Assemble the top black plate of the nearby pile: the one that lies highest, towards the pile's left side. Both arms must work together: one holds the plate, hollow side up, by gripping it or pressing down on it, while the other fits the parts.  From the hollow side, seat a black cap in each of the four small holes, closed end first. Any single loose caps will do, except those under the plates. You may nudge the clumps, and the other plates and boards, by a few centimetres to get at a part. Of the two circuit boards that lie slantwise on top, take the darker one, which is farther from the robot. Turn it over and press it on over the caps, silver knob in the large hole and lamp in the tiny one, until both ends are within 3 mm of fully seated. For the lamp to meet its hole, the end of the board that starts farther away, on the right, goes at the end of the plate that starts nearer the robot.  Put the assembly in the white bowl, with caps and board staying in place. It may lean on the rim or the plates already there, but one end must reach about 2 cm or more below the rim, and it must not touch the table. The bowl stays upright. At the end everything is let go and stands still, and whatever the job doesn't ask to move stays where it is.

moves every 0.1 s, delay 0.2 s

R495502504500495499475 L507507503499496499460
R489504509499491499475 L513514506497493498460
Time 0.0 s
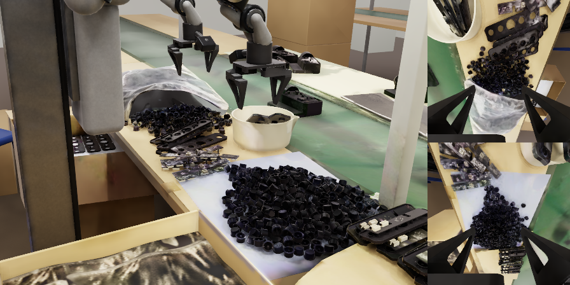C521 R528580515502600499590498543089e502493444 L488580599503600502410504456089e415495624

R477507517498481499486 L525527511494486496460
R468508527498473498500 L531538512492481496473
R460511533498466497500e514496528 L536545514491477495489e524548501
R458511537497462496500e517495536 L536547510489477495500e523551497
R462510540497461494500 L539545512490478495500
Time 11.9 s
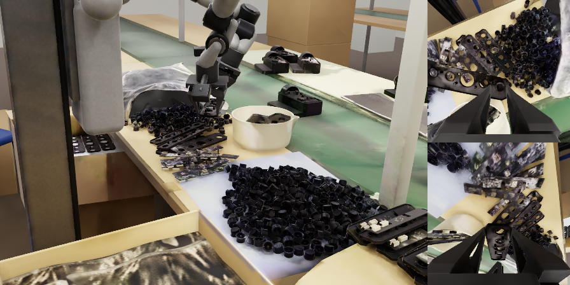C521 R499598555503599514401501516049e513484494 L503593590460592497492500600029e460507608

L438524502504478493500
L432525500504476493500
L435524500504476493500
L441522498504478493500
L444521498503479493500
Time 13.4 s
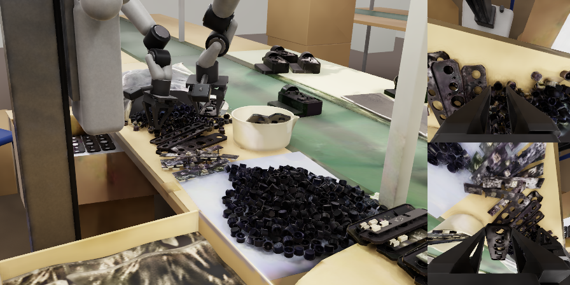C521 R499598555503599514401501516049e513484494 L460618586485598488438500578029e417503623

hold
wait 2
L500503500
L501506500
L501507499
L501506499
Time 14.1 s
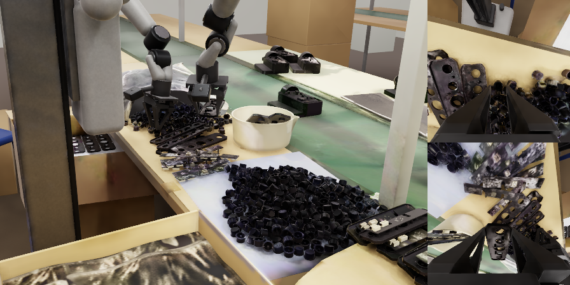C521 R499598555503599514401501516049e513484494 L460619586486598489438500578029e418504623

L500503499
hold
hold
hold
L499505499
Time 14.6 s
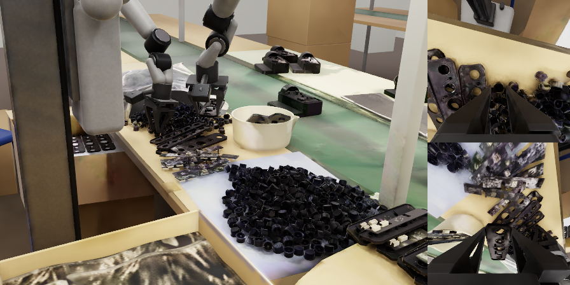C521 R499598555503599514401501516049e513484494 L461621586486598489438500578029e419506623

L499509499
L498507500501500500481
L500502500501500500481
L500500500500500500491
L499500500500500500491
L499500499500500500491
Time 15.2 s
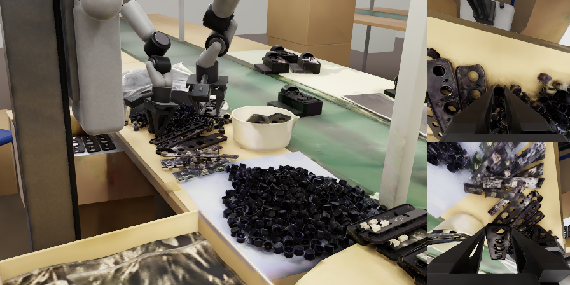C521 R499598555503599514401501516049e513484494 L461624586486599490438500578019e419507623

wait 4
L500490501
L500480501
L501467500
L500461502500501501490
L508460500499506503490
L517463500499509504490
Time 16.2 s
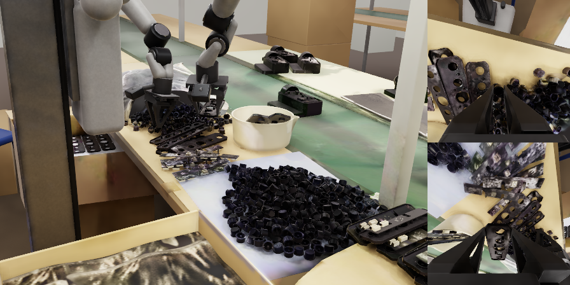C521 R499598555503599514401501516049e513484494 L462615585488599489438501579019e418502623

L536464499498517505490
L549465496497524507490
L557467494497526508490
L557468491496527508490
L552471491496526507490
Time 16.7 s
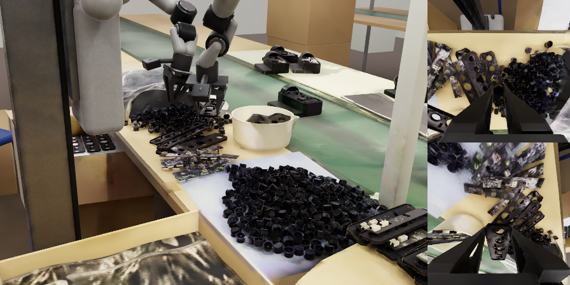C521 R499598555503599514401501516049e513484494 L475598586474596491461498592019e428498622

L548473491497523506490
L534488492498515504490
L525501493498509501490
L511511495498504501490
L505517498
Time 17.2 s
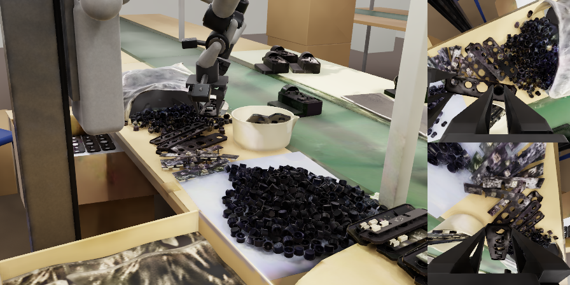C521 R499598555503599514401501516049e513484494 L498587583463593499496500600019e454502613

L502511499
L501503498
hold
hold
hold
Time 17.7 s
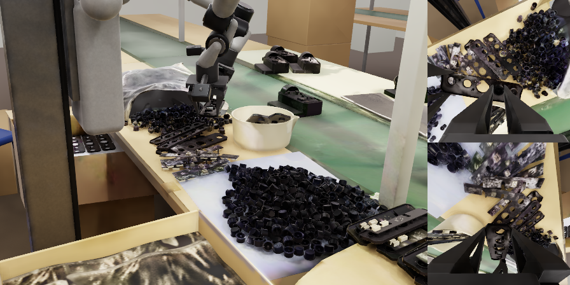C521 R499598555503599514401501516049e513484494 L499592582462592498496501600019e458507611

hold
L501502499
L503504499
L504506500
L502508500
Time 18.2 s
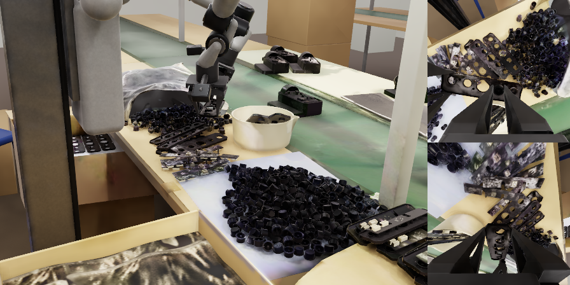C521 R499598555503599514401501516049e513484494 L500592582462593498497501600019e458507611

L500506500
L499503500
L499501501e502496498
Le502496498
hold
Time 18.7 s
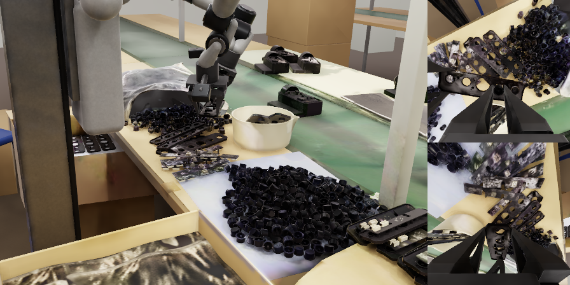C521 R499598555503599514401501516049e513484494 L501594582462592498497501600019e459508610

hold
hold
L502501501
L503503501
L503505500
L503506499
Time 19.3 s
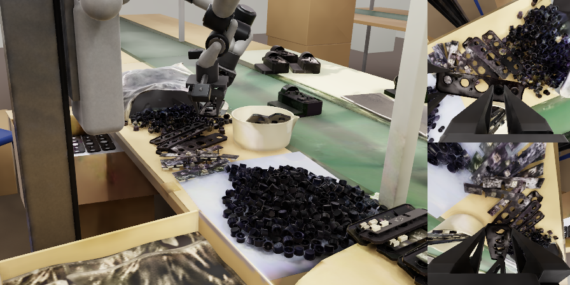C521 R499598555503599514401501516049e513484494 L501594583462592499497500600019e460508609

L501507499
L500506498
L500504498
L500502498
L499502499
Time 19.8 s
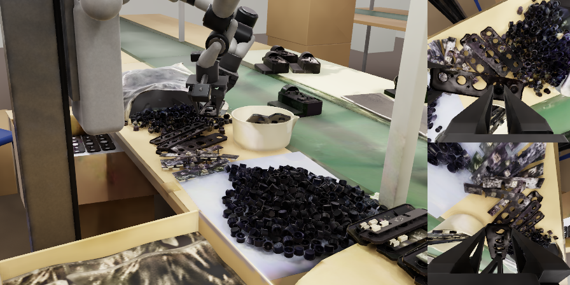C521 R499598555503599514401501516049e513484494 L502596583462593499497500600019e461510608

L499501499
L499501499
L499501499
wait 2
L499499499
L500497499
L496493499
L491491498
L495493497
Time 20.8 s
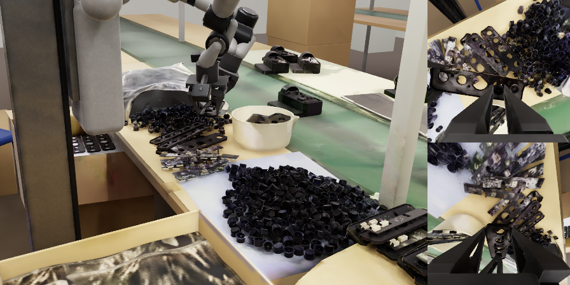C521 R499598555503599514401501516049e513484494 L502596583462592499498500600019e461510608

L500498502
hold
hold
hold
L501499502
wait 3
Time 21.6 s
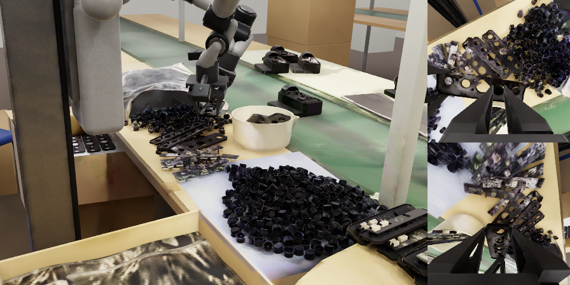C521 R499598555503599514401501516049e513484494 L501595582462592499499501600020e460509609

hold
L501501500
L502502501
L503504502
L502507502
L501507499
L501506500
L501504500
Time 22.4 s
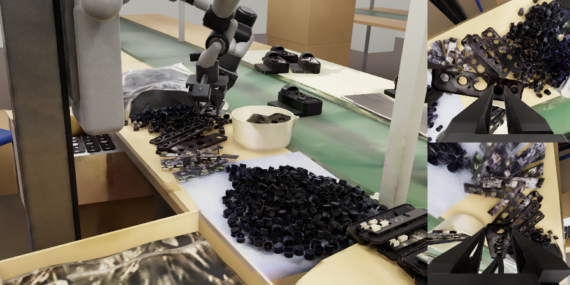C521 R499598555503599514401501516049e513484494 L502596583462592498496501600020e460509609

L500502501
hold
hold
L500501502
hold
hold
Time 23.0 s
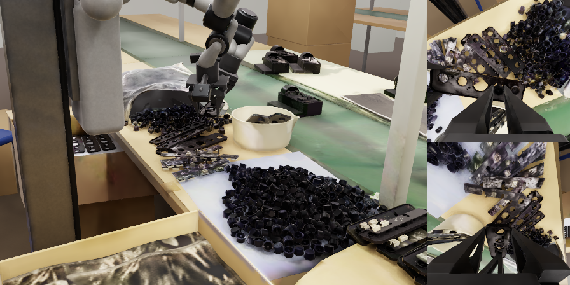C521 R499598555503599514401501516049e513484494 L502597583462592498497501600020e461511608

hold
hold
L500500499
L499500498
L499500498
L499501498
L499502498
L499504499
L499504499
L499502499
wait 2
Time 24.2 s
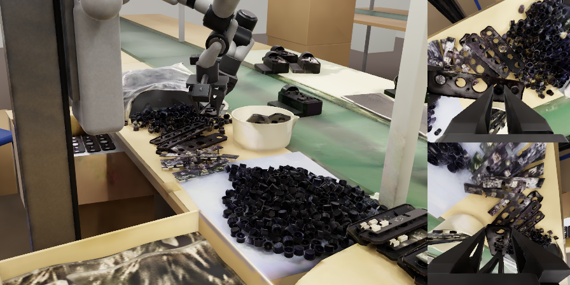C521 R499598555503599514401501516049e513484494 L502598582462592499498500600020e461511608

hold
L500500499
L500499498
L500500498
L501501498
L500501498
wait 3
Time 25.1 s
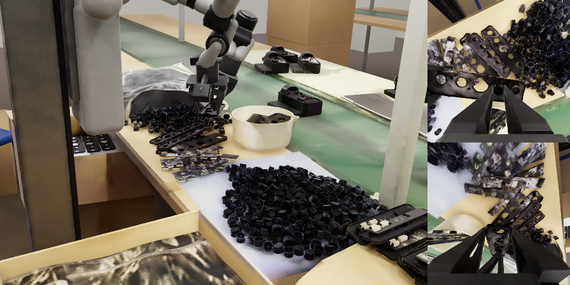C521 R499598555503599514401501516049e513484494 L502599582462592499497500600020e461512608

hold
L499502499
L499502499
L499502500
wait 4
L500500499500500500514
L500500499500500500510
L500500499500500500508
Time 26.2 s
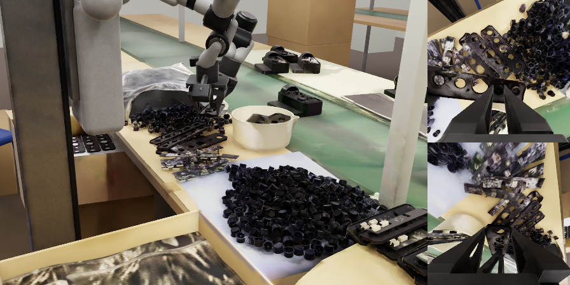C521 R499598555503599514401501516049e513484494 L502599582462592499497500600020e461512608

hold
hold
hold
L500490500
L500479500
R499501500502500500490 L501477503499496501540
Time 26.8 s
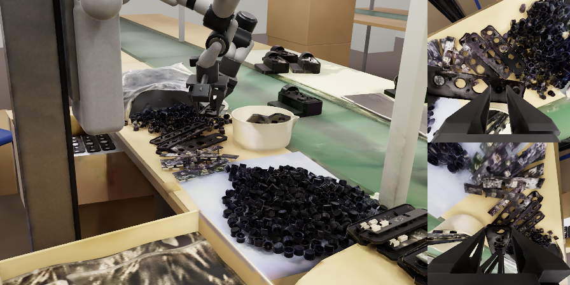C521 R499598554503599514401501516049e513484494 L501599582462592499497500600028e461512608

R499501500504500500490 L503480508499490502540
R498500500505500500490 L501491513497480507528
R498501497505500500490 L501496516495471510508
R497502497505500500490 L503500518495466511500
R497502497505500501490 L503499516493465511500
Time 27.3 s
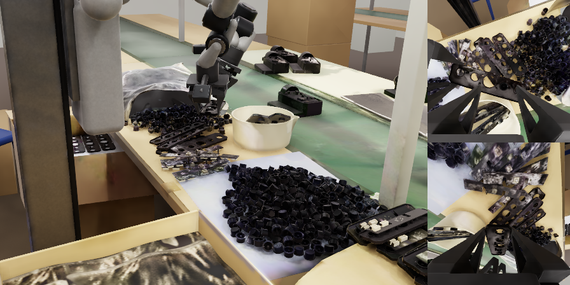C521 R500598555505598519401502515049e513484492 L502591581457589485479506597068e461506608

R497502498 L503500518493465511500
R498502498 L501502519493465512500
R498501499 L499504518493464513500
R498501499 L499504518493464512500
R498501499 L499503517494467511500
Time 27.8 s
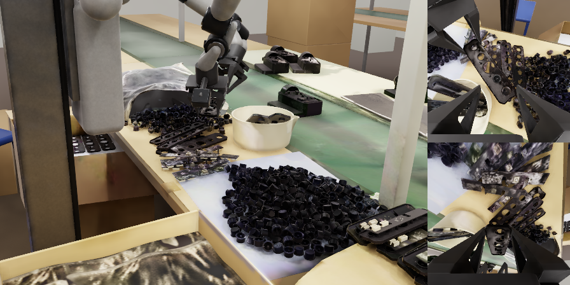C521 R499598555505597524401501516049e513484490 L505591588462576448425508566068e458507610

R498501499 L500504514494470510500
L500505506495478507500
L499506503496484505500
L498509495497491502500
L497513490499495501500
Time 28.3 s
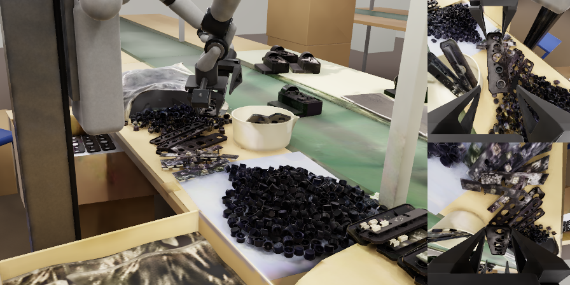C521 R499598555504597524401500515049e513485490 L506593593481566427403497522068e450508615

L496515487
L496515488
L498508494
L499503496
hold
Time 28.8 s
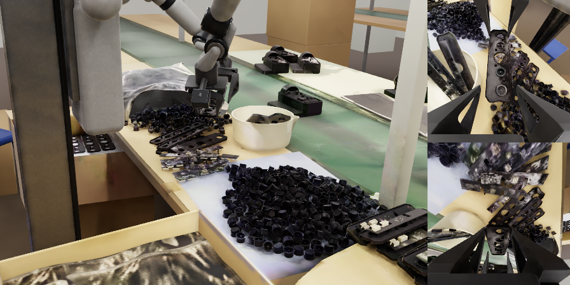C521 R499598555504597524401500515049e513485490 L505599590486564425401495515068e449510615

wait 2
L500501501499500499500
L501501502497499498500
L500501501497500499463
L500500501499500500463
L501499500500500500476
L502498500500500499483
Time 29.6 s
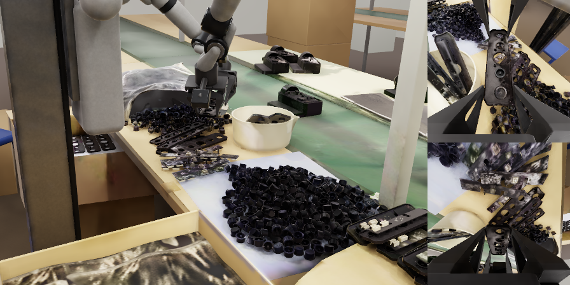C521 R499598555504597525401500515049e513485490 L504600589486563423401496515052e449512615

L502498500499500499483
L501499500499500500483
L501499500
L501498500
L501498500
L501498500
R500500500500500500514
R500500500500500500514
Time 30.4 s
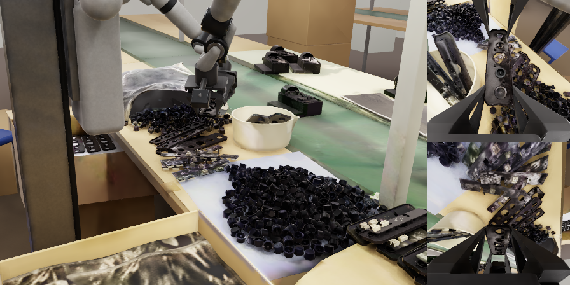C521 R499598555504597525401500515049e513485489 L504600589486562423401496515049e449512615

R500500500500500500512
L499502501
L499502501
hold
hold
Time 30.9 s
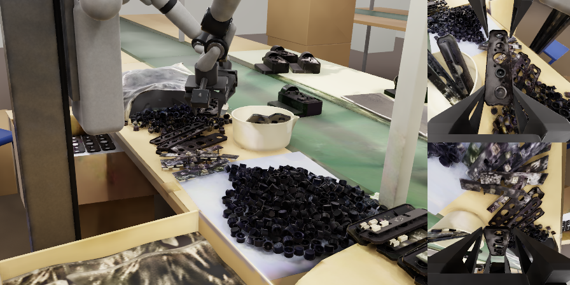C521 R499598555504597525401500515060e513484489 L505599589486562423401497515049e449512615

R500491497
R500483495499501500500
R511484489498508501485
R523490483496515502485
R532497479495521502491
R539500478494525502500
R541503476494526503500
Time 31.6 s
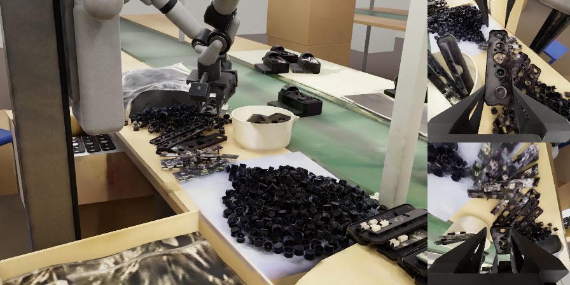C521 R502594549503598520404497528044e512481484 L505599589486562423401497515049e449512615

R540503476494526503500
R538504475493526503500
R537504476493525503500
R538505477494524504500
R538507477495524504500
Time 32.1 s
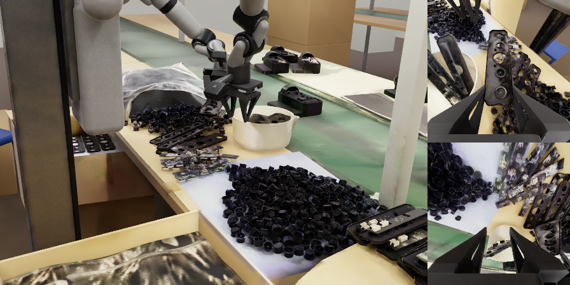C521 R520596537504600508426498567044e512481478 L505599589486562423401497515049e449512615

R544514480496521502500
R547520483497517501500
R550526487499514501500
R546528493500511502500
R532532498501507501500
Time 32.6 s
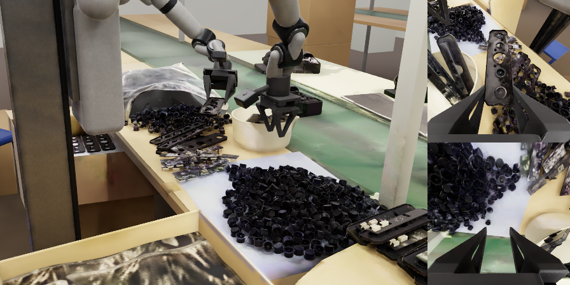C521 R543602526502600499455502589044e514488478 L505599589486562423401497515049e449512615

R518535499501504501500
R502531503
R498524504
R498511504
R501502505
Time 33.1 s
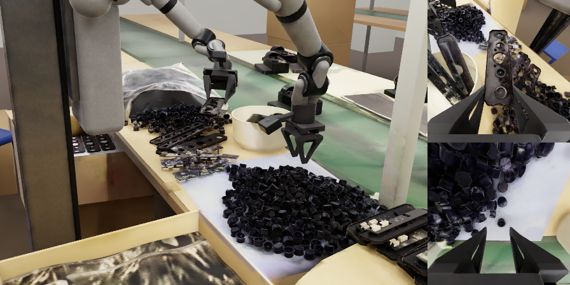C521 R555617523500600499464501593044e517503484 L505599589486562423401497515049e449512615

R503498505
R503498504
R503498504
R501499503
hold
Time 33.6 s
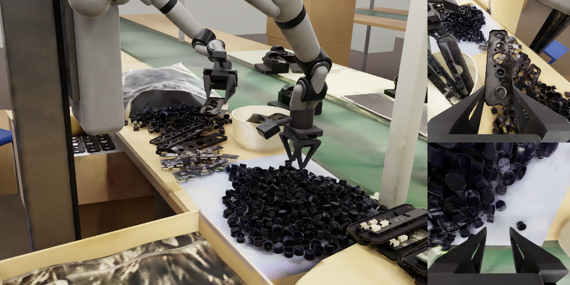C521 R555619523500600499464500593044e518505485 L505599589486562423401497515049e449512615

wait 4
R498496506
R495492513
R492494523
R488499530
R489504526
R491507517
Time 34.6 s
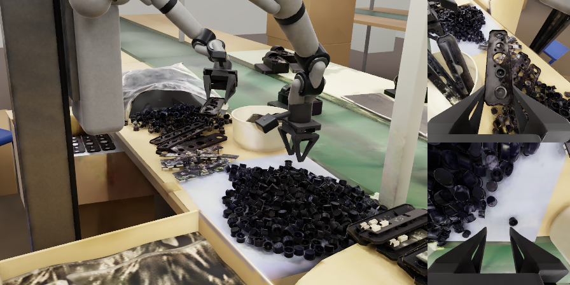C521 R554617529500600500464500593044e518504486 L505599589486562423401497515049e449512615

R495507506
R498504500
R500501498
R500501498
R500501498
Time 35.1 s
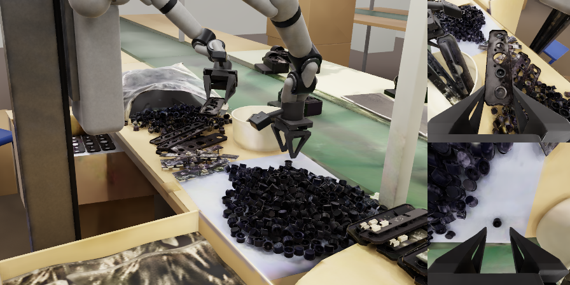C521 R551618536500600501463499593044e518506490 L505599589486562423401497515049e449512615

R500501498
hold
hold
R500507498
R500513498
R500515498
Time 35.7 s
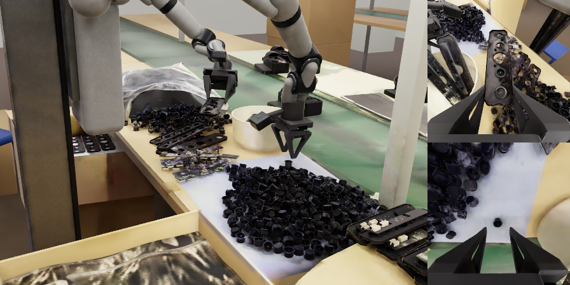C521 R551618536500600500463500593044e518506490 L505599589486562423401497515049e449512615

R498513501
R499507503
R499502503
R500500503
R501499502
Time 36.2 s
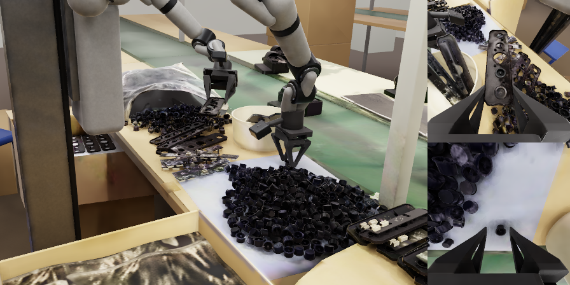C521 R551624535500600499464501593044e517510491 L505599589486562423401497515049e449512615

R501499502
R500500502
hold
hold
hold
hold
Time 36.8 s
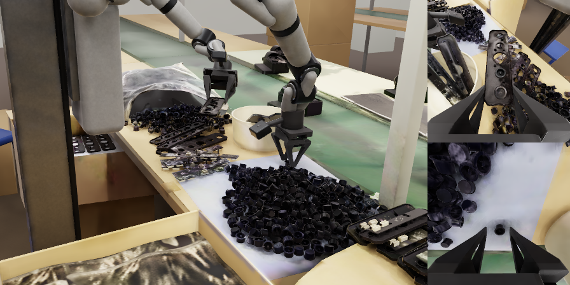C521 R551624535500600500464500593044e517510491 L505599589486562423401497515049e449512615

hold
R500500500500500500465
R500500500500501500465
R500500500500500500478
R500500500500500500491
R500500500500500500491
R500500500500500500491
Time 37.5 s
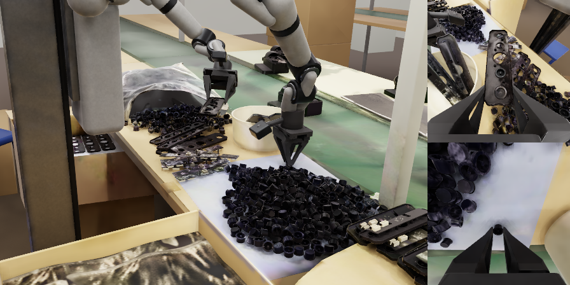C521 R551624535500600500464500593020e517509491 L505599589486562423401497515049e449512615

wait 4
R500488500
R499477500
R486463498499506502490
R476457491497511504490
R463455487496515507490
R459453486496518507490
R455455492497517507490
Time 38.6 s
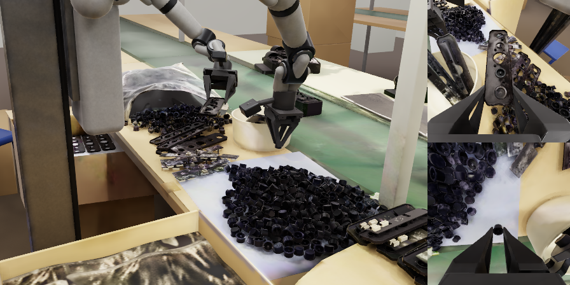C521 R542610537494600501474498596020e517498484 L505599589486562423401497515049e449512615

R455459497497516506490
R455472516497509503490
R454482531498503501490
R451488543
R447489546
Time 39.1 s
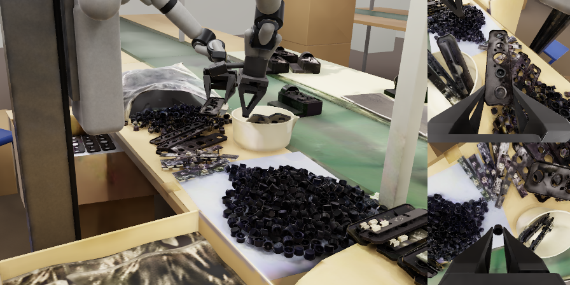C521 R521591540485599500499500600020e512483475 L505599589486562423401497515049e449512615

R452490545e506509527
R455490542e505511528
R468501527
R481510514
R496516504
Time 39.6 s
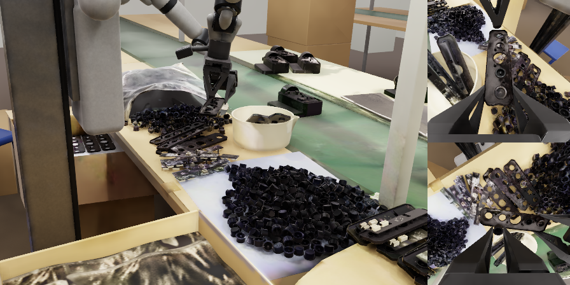C521 R499586563485599501498499600020e514485487 L505599589486562423401497515049e449512615

R506519499
R504512497
R499506496
R497502498
R497501498
